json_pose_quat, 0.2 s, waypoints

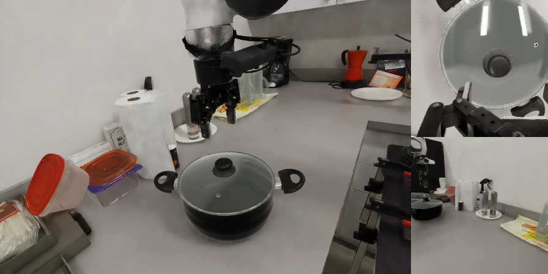R 513 251 238, -3 -1 -100, 2 100 -1, 84. Camera 251 594 445, 60 -66 -45, -77 -62 -12
{"arm": {"position": [0.513, 0.251, 0.238], "rotation": [0.013, -0.012, -1.000, 0.004], "gripper": 0.084}}

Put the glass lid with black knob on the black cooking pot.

{"done": true}
